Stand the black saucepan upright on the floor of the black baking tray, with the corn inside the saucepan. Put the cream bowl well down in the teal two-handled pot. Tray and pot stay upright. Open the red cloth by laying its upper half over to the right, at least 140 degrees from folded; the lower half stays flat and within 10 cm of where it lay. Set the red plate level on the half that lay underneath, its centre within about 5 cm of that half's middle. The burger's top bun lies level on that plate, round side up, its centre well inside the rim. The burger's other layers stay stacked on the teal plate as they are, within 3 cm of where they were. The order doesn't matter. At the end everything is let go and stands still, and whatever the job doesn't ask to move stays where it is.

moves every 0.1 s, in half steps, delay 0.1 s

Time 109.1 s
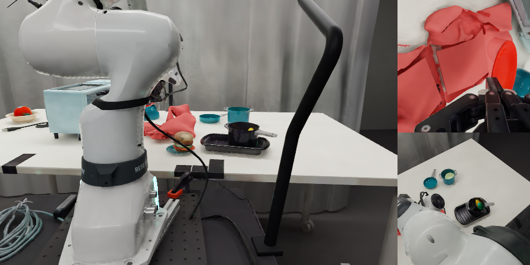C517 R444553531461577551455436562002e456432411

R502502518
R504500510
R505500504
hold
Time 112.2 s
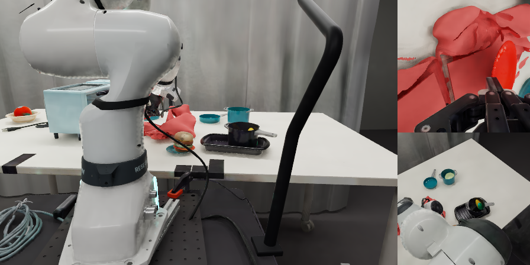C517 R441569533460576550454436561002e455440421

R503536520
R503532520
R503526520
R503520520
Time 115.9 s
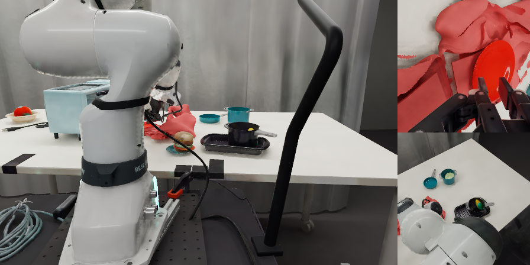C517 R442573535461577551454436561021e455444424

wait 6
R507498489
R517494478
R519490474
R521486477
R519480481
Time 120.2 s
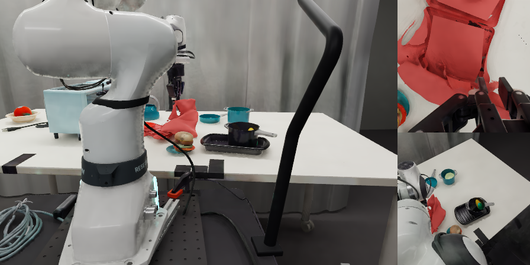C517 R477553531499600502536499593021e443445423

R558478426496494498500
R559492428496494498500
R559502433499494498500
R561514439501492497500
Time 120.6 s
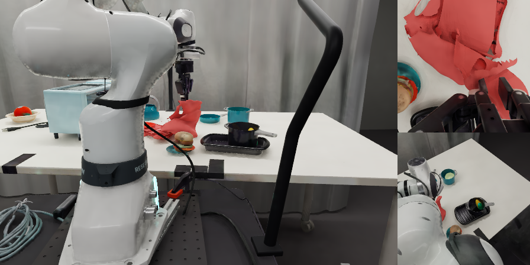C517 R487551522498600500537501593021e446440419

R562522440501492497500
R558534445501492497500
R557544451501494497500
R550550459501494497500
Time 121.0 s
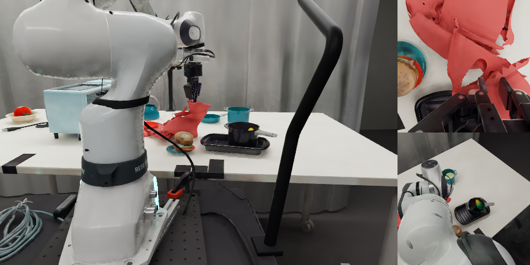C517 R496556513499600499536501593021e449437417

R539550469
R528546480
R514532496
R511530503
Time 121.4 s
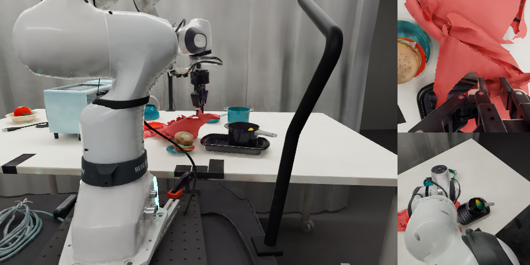C517 R501562506499600498535502594021e450437417

R510528508
R510530508
R511532510
R512534509
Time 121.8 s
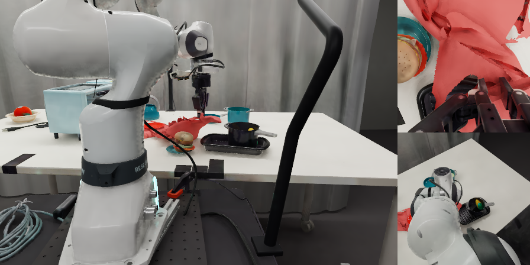C517 R502564505499600499535501594021e451438417

R512536511
R512538511
R510538513
R507534515
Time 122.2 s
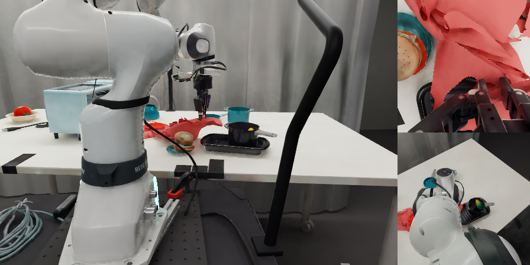C517 R504565504498600499535502594021e452438418

R503530517
R501528521
R499524522
R499524522
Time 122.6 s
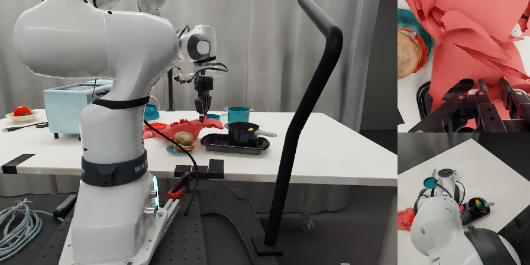C517 R504566504499600499535502594021e452438418

R499524522
R499524522
R499524522
R499506522503496498540
R499486522503496498540
R497464518502490499540
R492442514502486499540
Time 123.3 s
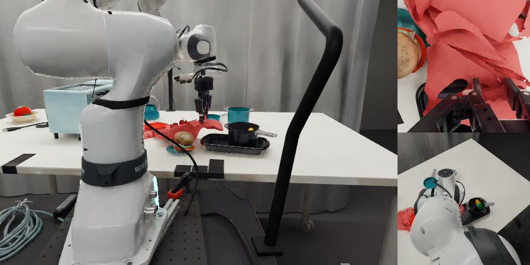C517 R504566504499600499535501594044e452437417

R492432505502470499540
R491430496500456500534
R489438486500448500525
R487448475500446500515
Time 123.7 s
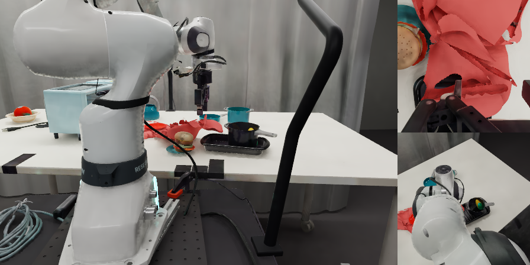C517 R503558506499600501520499598083e453434414

R482460467499444498505
R477468463497442499500
R477476463499440498500
R478482464500440500500
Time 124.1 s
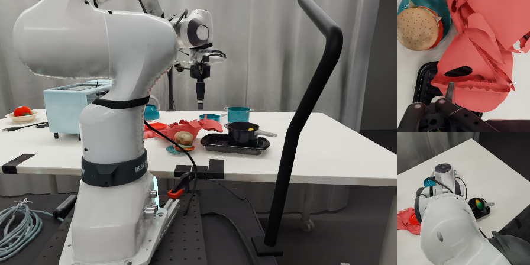C517 R500554501499600500494500600088e455430408

R479486466502440499500
R481488469503440498500
R478490469503440498500
R475492468503440498500
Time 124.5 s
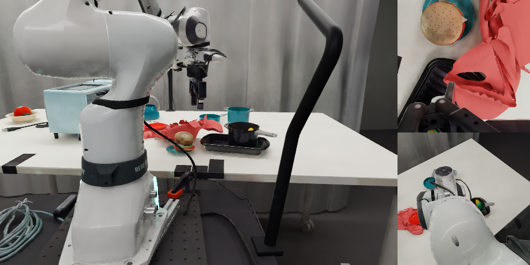C517 R497554495498600499466501594088e457427402

R475492468503440498500
R475492468506440499500
R475492468506440499500
R477492467506440499500
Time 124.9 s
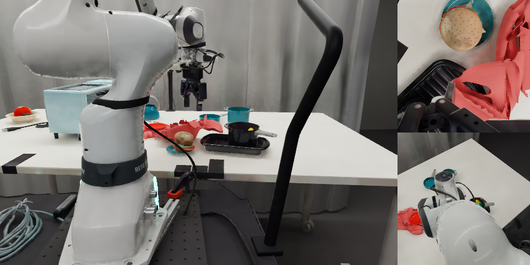C517 R493554490498600499442500581088e459424397

R477492467505440497500
R478492469505440497500
R486490481505456497500
R488490484506460499500
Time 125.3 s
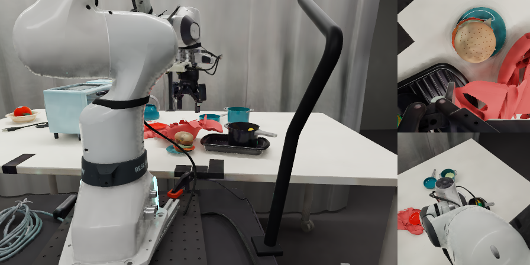C517 R489555484498600499422499563088e461422392

R492490486506462499500
R493492488503462498500
R496492493503472498500
R498492497505476497500
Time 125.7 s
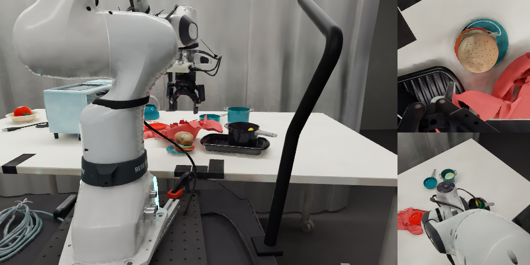C517 R487555481497600499413498550088e462420388

R499492498505476497500
R500492496505474497500
R497490495505472497500
R499490498505474497500
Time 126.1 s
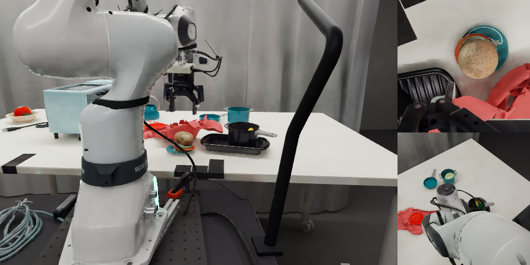C517 R485556478497600499409498541088e463420386

R501490502505480497500
R504490507504488495500
R509490511504492495500
R510490513504494495500
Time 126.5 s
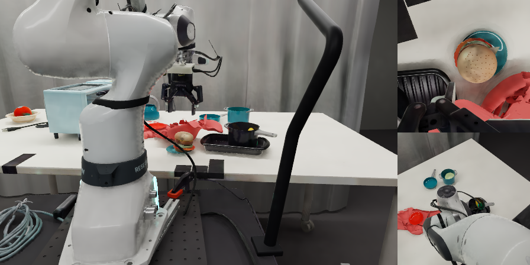C517 R484555477497600499406498535088e464419385

R510490513502496496500
R510490513502496496500
R508490514
R507492512
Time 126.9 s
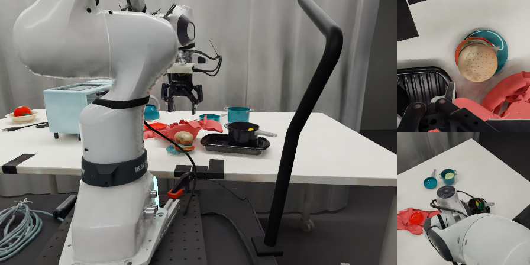C517 R485555478498600500406498534088e464419384

R506494510
R506498506
R504500502
R504502500
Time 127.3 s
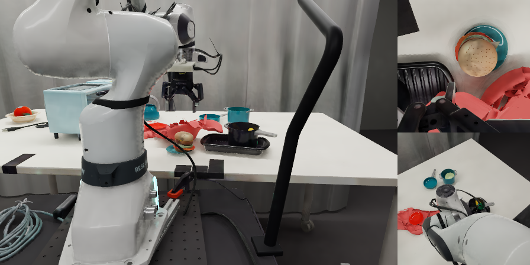C517 R485554479499600501406498533088e464419384

R503502498
R503504498
R503504498
R503504498
R503504498
R503504498
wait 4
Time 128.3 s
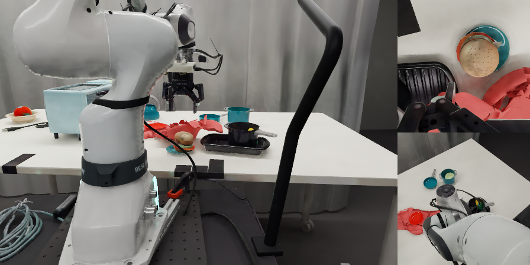C517 R486554479499600500406499533088e464419385

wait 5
R499514494
R500530488
R499556484500502500500
R500572481
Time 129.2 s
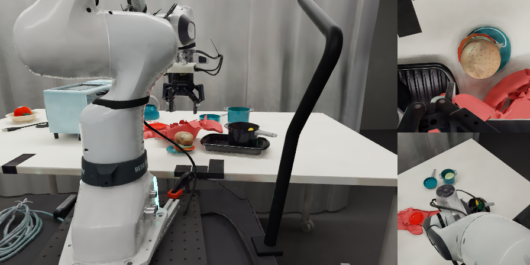C517 R486556477499600499406500533088e463420387

R499570484503504498500
R499566491
R498558497
R497550502
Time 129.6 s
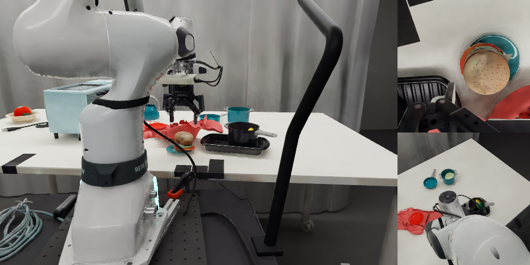C517 R486566475500600498406500534088e460422393

R499542503
R501536502
R502530503
R502526503
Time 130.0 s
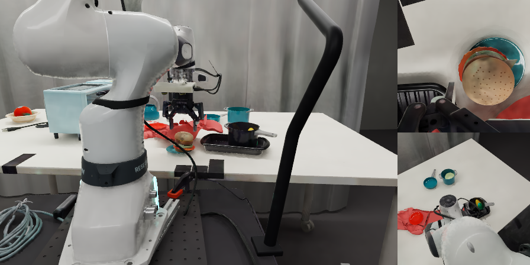C517 R486571475500600498406501534088e458424397

R500524504
R500522504
R501518506
R501512506
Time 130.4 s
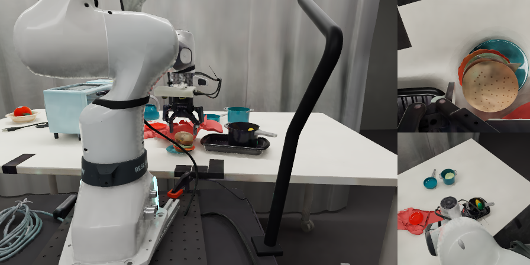C517 R486574475500600498406500534088e457425400

R501508506
R503504508
R503502508504502500500
R503502508504502500500
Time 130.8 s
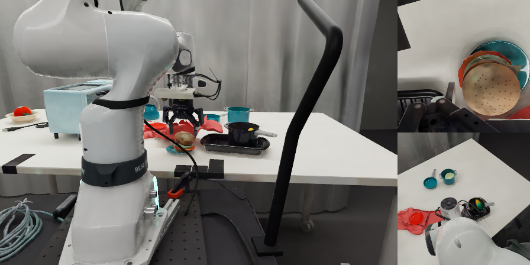C517 R486575475500600498406500534088e457425401

R501502506
hold
hold
hold
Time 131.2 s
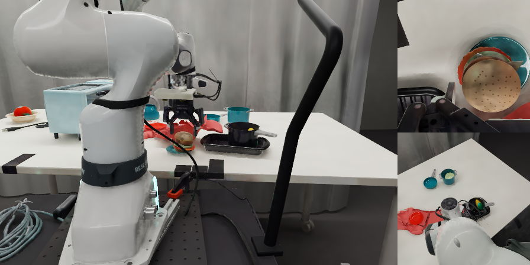C517 R486575476500600499406500535088e457426401

hold
hold
hold
R499500498501500502460
R499500498501500502460
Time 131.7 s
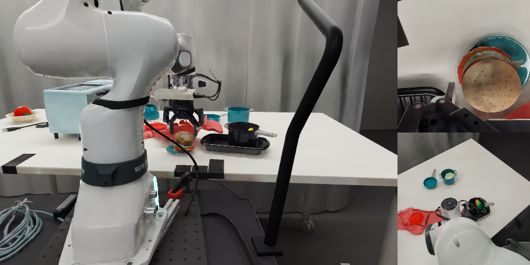C517 R486575476500600500406500535085e457426401

R499498498500500500460
R499498498500500500460
R498498497500500500460
R498500497500500500460
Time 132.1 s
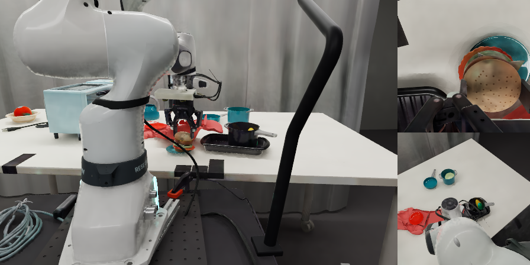C517 R486575476499600500406500535062e457426401

R498500497500500500460
R498500497500500500460
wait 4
R498480497
R498462497
R495426503
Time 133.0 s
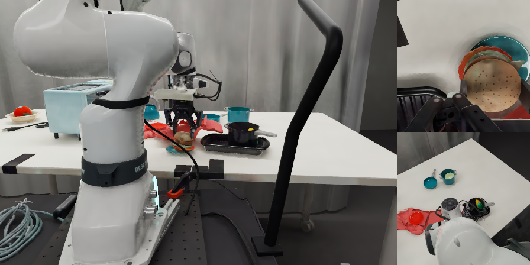C517 R486575476500600500406500534062e457425399

R490396511
R483392515
R481402519
R474420537
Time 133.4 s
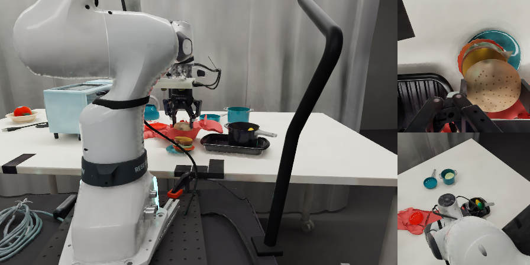C517 R485563478500600501406500533062e460422392

R468436555
R473454555
R468468567496504498490
R465480576493504497490
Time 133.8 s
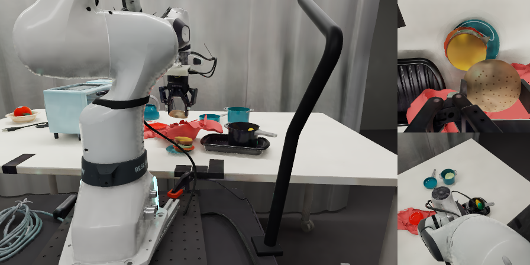C517 R480555484498600503406498533062e461421389

R461488588493504497490
R468496577493504497490
R466502582493504497490
R464506586493504497490
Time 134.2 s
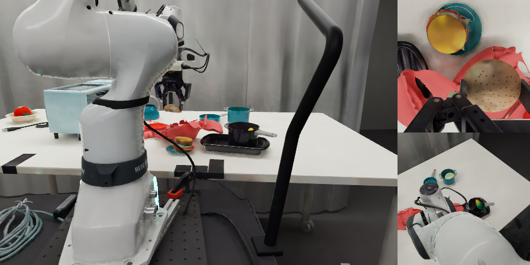C517 R474553494499600503406498533062e457423394

R459504594493504497490
R467504579494504499490
R465504583494504499490
R464504586493504500490
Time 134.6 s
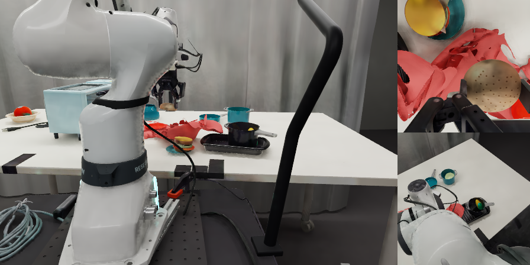C517 R469553504499600503406498533062e453427402

R458502595493504500490
R465502580494504499490
R465506583494504499490
R464508586494506499490
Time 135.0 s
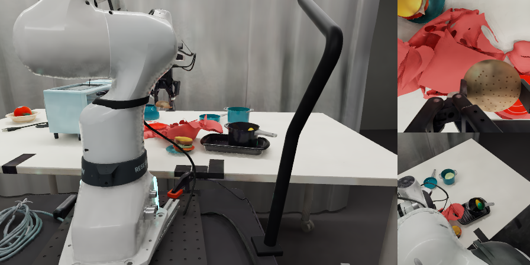C517 R463553515500600502406499533062e449431409

R459508594493506500490
R465506580496504500490
R468510577496504500490
R470512568496504500490
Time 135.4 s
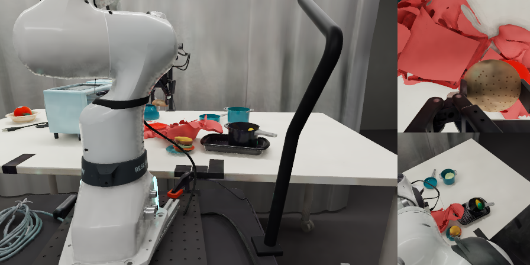C517 R458553525500600502406499533062e446437415

R471512563494504501490
R472510557494504501490
R477510550494504501490
R480508543496504500490
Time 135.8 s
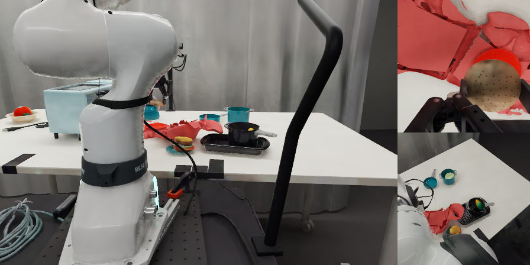C517 R455554532500600502406499534062e444441420

R483508537496504500490
R484506531496502500490
R482508528494502501490
R483510525494504501490
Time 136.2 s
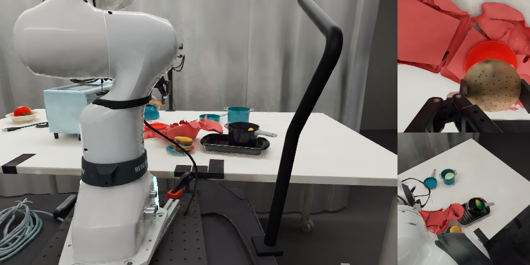C517 R453555536501600502406500533062e444444423

R483512525494504501490
R487510520494504501490
R488508515
R490506511
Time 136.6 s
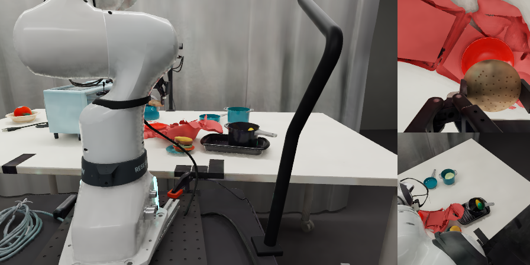C517 R452556538501600502406500534062e443446424

R491504508
R490502506
R490502506
R491502508
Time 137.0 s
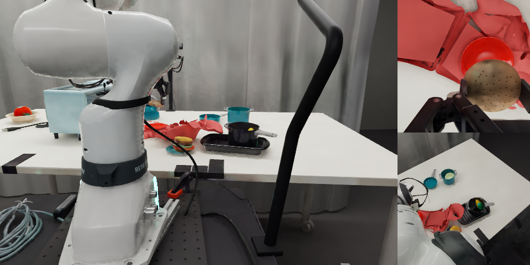C517 R452556538500600500406500534062e443448425

R494504506
R498504504
hold
hold
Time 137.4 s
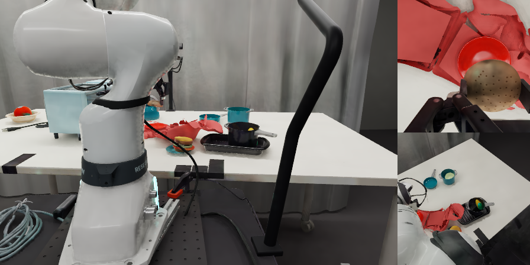C517 R451557539500600499406500535062e443449426

hold
R501496497
R501498497
R501498497
R501498497
R500498496
R498498497
R498498497
R498498497
R500498496
R500498496
R500498496
R500498496
R500498496
R494514494
R490532492
R486560490
R484578493504500500490
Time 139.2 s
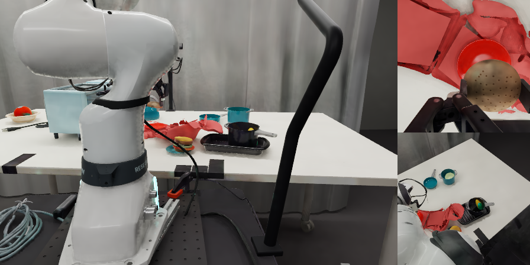C517 R450559537499600498406500535062e443450427

R488578500
R494576506
R499568510
R503560512
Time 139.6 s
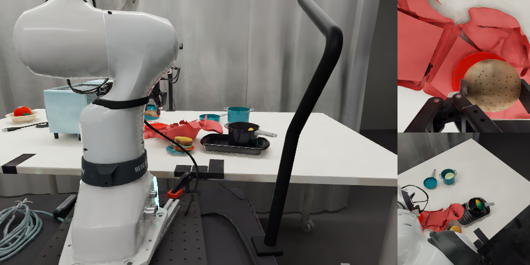C517 R448569535499600498406499535062e442451428

R505552516
R505546516
R506540517
R506536517
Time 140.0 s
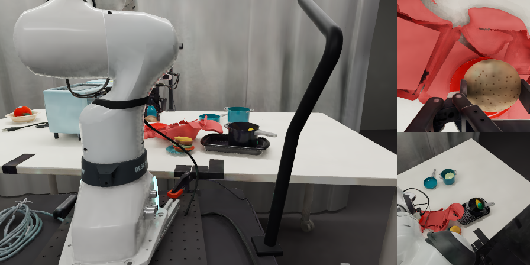C517 R447574535499600498407500536062e441453429

R506536517
R506536517
R506534517
R506530517
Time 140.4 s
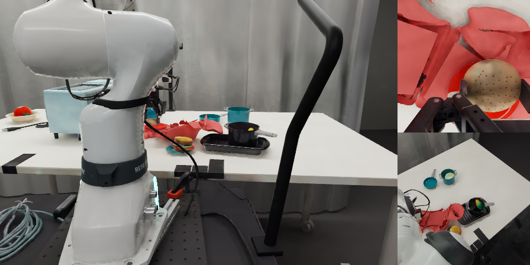C517 R447577534499600498407500536062e441455430

R506524517
R507518519
R507516519
R507514519
